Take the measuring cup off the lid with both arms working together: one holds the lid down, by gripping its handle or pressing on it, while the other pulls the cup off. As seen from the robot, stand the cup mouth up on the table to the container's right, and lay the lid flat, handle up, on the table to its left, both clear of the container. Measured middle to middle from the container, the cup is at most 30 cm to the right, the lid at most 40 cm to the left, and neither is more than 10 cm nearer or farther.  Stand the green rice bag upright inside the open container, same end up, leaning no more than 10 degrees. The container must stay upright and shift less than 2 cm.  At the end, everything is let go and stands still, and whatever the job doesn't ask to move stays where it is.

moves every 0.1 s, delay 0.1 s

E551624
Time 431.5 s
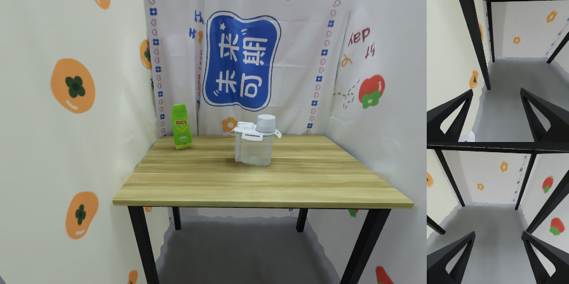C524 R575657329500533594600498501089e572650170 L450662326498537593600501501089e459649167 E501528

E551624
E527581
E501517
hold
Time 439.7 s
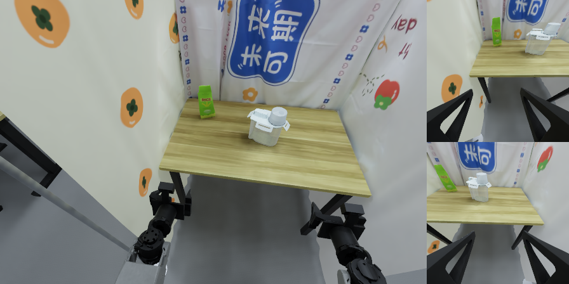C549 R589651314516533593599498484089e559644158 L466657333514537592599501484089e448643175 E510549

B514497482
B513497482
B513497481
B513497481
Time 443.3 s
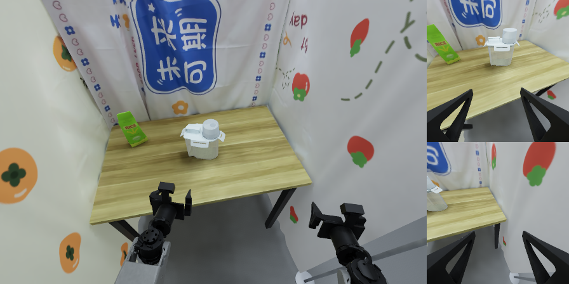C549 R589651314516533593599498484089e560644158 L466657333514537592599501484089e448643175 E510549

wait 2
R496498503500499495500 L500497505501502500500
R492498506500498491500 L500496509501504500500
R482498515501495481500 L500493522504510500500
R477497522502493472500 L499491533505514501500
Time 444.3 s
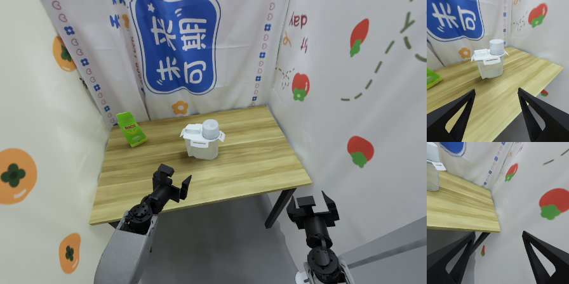C549 R574651325519521596584447495089e575646165 L468652350542528587590504456079e431647196 E510549

R474496529502492466500 L497485552508519502492
R475496529502492466500 L497486548508518502495
R486496519502495480500 L498489533506512502500
R487495519503495480500 L497490531505511502495
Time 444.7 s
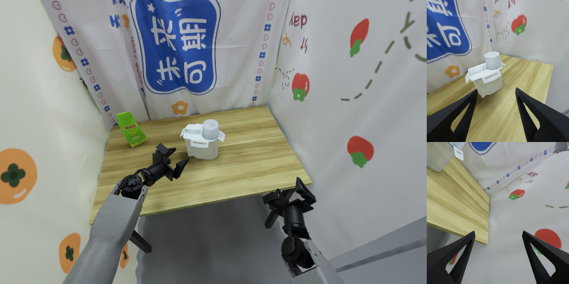C549 R562651335515510598553415501089e587648177 L467648368562521576575512435070e418646219 E510549

R493498511502498486500 L499493520503509501495
R482501517501495480500 L499495526503511501500
R491497513501497486500 L499491521504509500500
R482498520502495480500 L496491528505510501494
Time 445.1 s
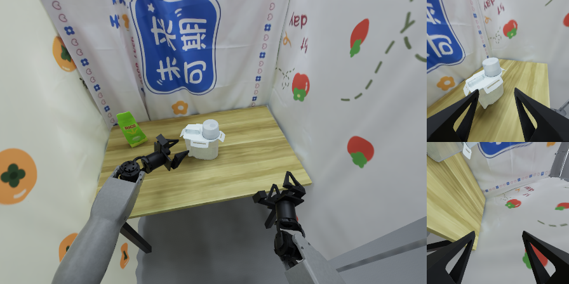C549 R556651340512505599531405501089e593648186 L468646376573518566564516425066e414644232 E510549

R492496514503498486500 L498491520504508501494
R483500519503496480500 L498494524503510501500
R490498513502497485500 L498492519504509500500
R481500519502495479500 L496495525500509506500
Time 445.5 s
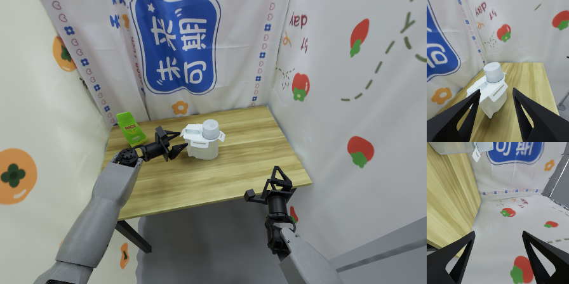C549 R550651345507499600507400498089e597648195 L468645384581515556553521418060e413641245 E510549

R491496514503497486500e499500516 L498493518498506507500
R484500520503496480500e499499524 L497491522497507510500
R489500513502498486500 L495491518498505508500
R477502518502495481500 L495495520497506512495
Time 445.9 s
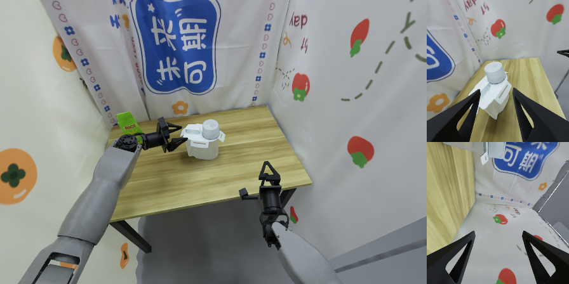C549 R545652351502494600482402494089e599648203 L468644391585524547542522412060e411636257 E510549

R488496514502497486500 L496493515497505510495
R482498521503496480500 L496494518496506512500
R491496515503498486500e496499514 L495493515497505509500
R483500519503496480500e496498522 L495494517497506511500
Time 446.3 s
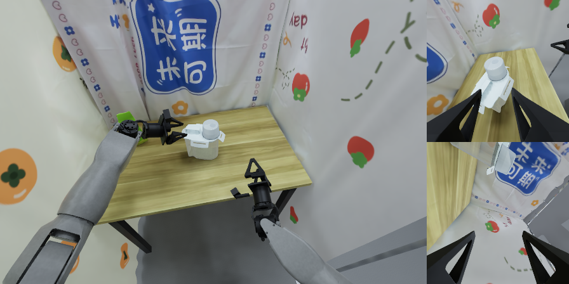C549 R537652356495491599460409489089e600647212 L468644396584539537530523407056e409629268 E510549

R488500512501498487500 L496493513497505509500
R477503517501495481500 L495495516496506511500
R487496514502497487500 L496494513497505509500
R482497521503495480500 L495494517497506511494
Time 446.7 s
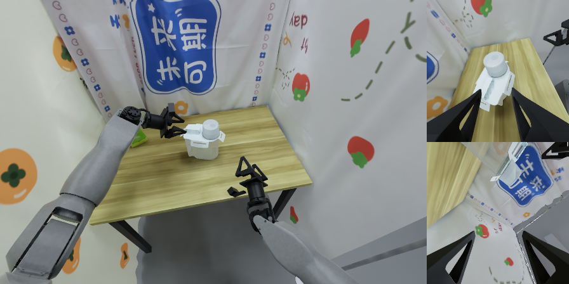C549 R530654361488490599440422485089e599646219 L468644400581552527519521404056e409623278 E510549

R490496515503498486500 L496493513497505509494
R481500519502496480500 L496494515496506511500
R487498513502497487500 L497492513497505510500
R479500519502495480500 L496492519496507514500
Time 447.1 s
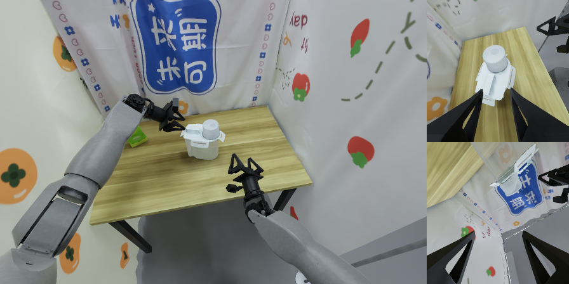C549 R524654367481490598424439479089e600644228 L466644404574565517507517402050e411615288 E510549

R474498526504495472500 L496492521494510517500
R468500531504493466500 L496492526492513521495e533453551
R468493534506493467500e504471559 L500489528491515522495e545446556
R472493534505494473500e503468559 L502493524493513520500e544452548
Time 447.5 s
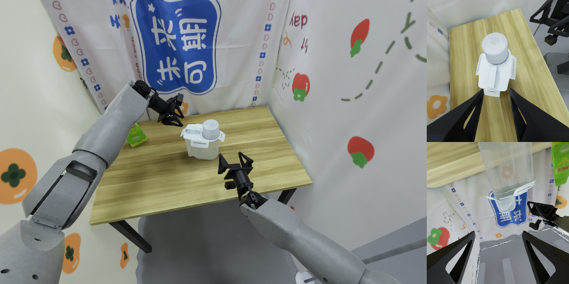C549 R513657375470496595409473470089e599639241 L464645409562579504494510401047e417606299 E510549

R474495536505495473500e499466559 L502497521494510518500e542457541
R483495535504497480500e496471549 L504498515496507512500e531468528
R486492530503498489500e494475540 L507498510498504506500e520480516
R493489519502500496500 L505496505
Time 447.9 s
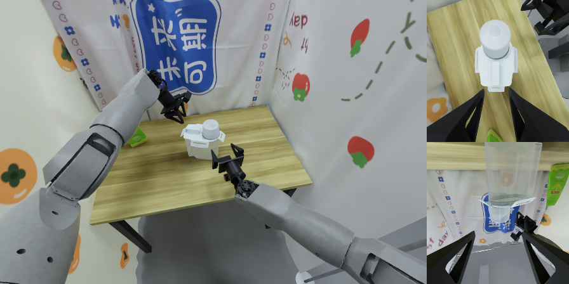C549 R505658384464500593407498464089e599631257 L466646414547588493483501402046e427596310 E510549

R498491509
L497501499
R498503497 L496502499
R500502498 L497502499
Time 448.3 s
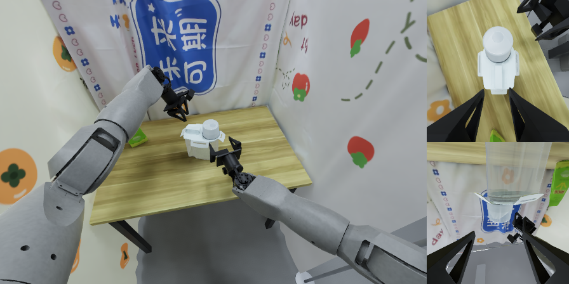C549 R504654388464499593407500464089e598628262 L468645415547588493482502402046e429594311 E510549

L498501499
hold
hold
hold
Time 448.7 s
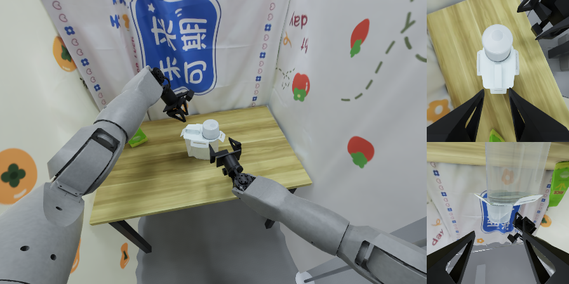C549 R504655388464499593407500464089e597628263 L467645415547588492482501402046e429594311 E510549

hold
R497501507 L500504500
R494502514500499500500 L501509499
R488502525500498500500e484484527 L503519497
R482498534501497501500e477478536 L505527496
R482490542 L509529496
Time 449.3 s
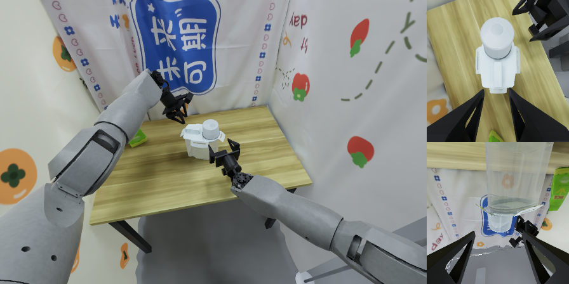C549 R502661392463502593407500463089e593626266 L466650415547588493483501402046e429595311 E510549

R484484543 L514528496
R484488532e472482526 L516520497
R484495524e475483522 L515515498
R489494517 L510509499
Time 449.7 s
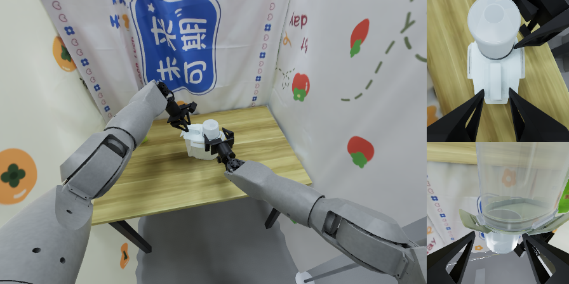C549 R497659406462500593407500462089e582620277 L469660413547588492483501402046e433598311 E510549

R495492513 L506506499
R496494506500500500471 L504502500500500500460
R499496503500500500471e499494504 L503500500500499500460
R499496501500500500483 L503499500500500500469e497497500
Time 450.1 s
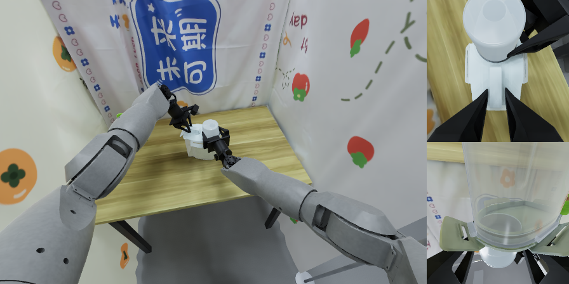C549 R494659410462500593407500462078e578618280 L471663413547588492483500401025e435598311 E510549

R500495502501500500483 L502499500500500500482
R500496501500500501483 L502498500500500500482
R500496501 L503499500500500500482
R500497501 L502500499
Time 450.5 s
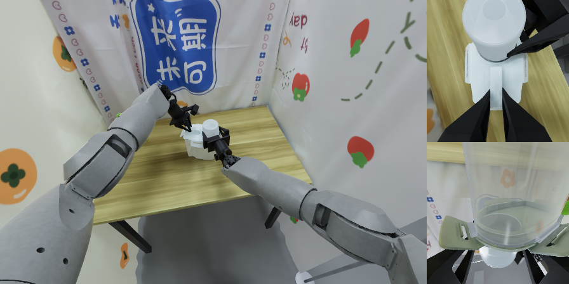C549 R494659410462501593407500462077e578617281 L471663413547588493483501401019e434598311 E510549

R499497501 L502499499
R500497500
R500497500
R500498500
R499497500
R499497500
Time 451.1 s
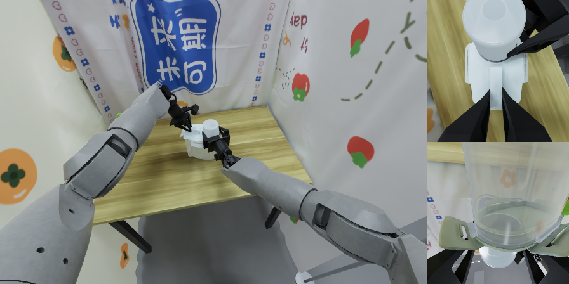C549 R494659410462501593407500462077e578617281 L471663413547588493484501401019e434598311 E510549

R500498500
R499498500
R500498501
R500498500
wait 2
R500495500
R500491500
R499482500
R499474501
R502470498e521483508
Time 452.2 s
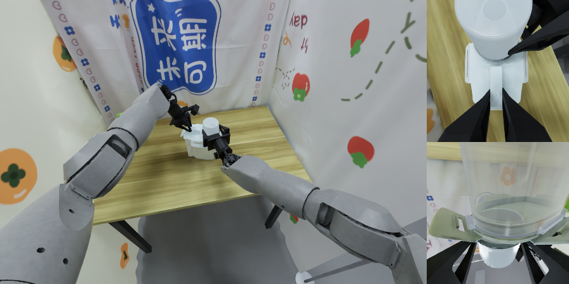C549 R494654410463500593407499463077e581616281 L471663413547588493483501401019e434598311 E510549

R505468495e526482507
R511473483
R519483472
R520497470
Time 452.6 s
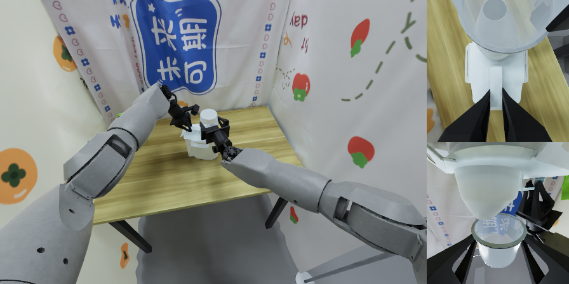C549 R494639406461498592408498461077e589611283 L471663413547588493483501401019e434598311 E510549

R517506473
R510507484
R504505493
R501504498
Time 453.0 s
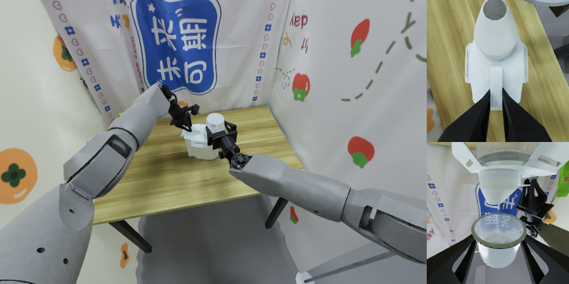C549 R500639398462499592408499462077e600611279 L471663413547588493483501401019e434598311 E510549

R501504499
R500504499
R501503499
R500502499
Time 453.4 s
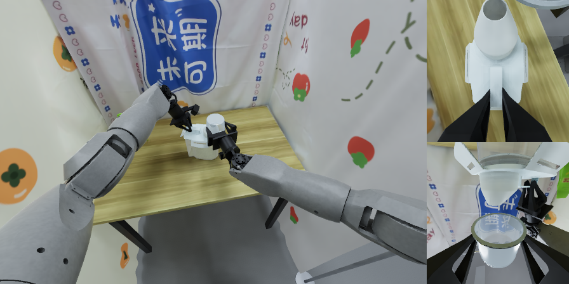C549 R500640398462499593407499462077e600611279 L471663413547588493483501401019e434598311 E510549

hold
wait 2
R503498500499500506490
R505496500498500514490
R511496501495501525490
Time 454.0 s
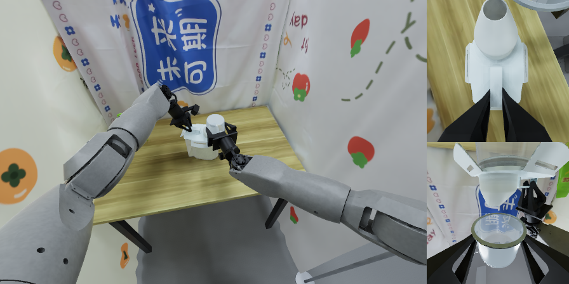C549 R500640398462499593408495462077e600612278 L471663413547588493483501401019e434598311 E510549

R515496501493502531490
R517497500493502533490
R517500499493502533490
R518500499493502534490 L500496500
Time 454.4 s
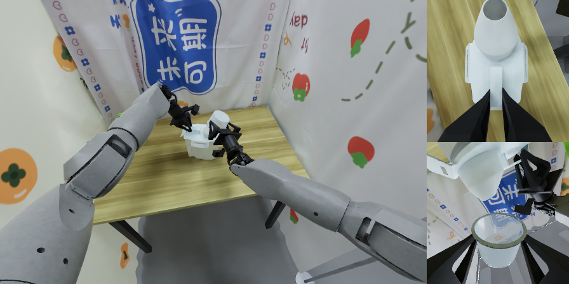C549 R504636399465491593419452465077e598619272 L471663413547588493483501401019e434598311 E510549

R516499499493502534490 L500492500
R515498499493502533490 L499484501
R511497498493502533490 L499477501
R510497498493501534490 L487472501
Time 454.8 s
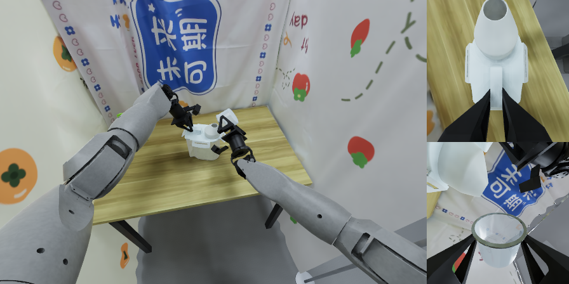C549 R513635400474486596450417475077e594628264 L473661412546588492483500402019e433598310 E510549

R509496498493501534490 L476471500501498499490
R510498498493501534490 L456481498501496500490
R509498498493501534490 L442491495501495500490e457494487
R509504499493501534490 L435500491500495501490e457494485
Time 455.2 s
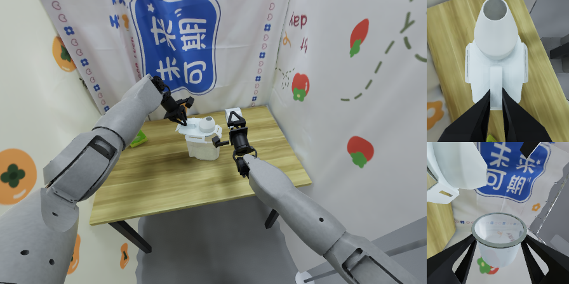C549 R519633401483486598495401485077e586636256 L464652412548587494484502401019e424597308 E510549

R509508500493501534490 L432500492500494501490
R511519501490499533490 L436497494500494500490
R512527501488497532490 L441494494501495499490
R515537503487497531490 L444497494501495500490
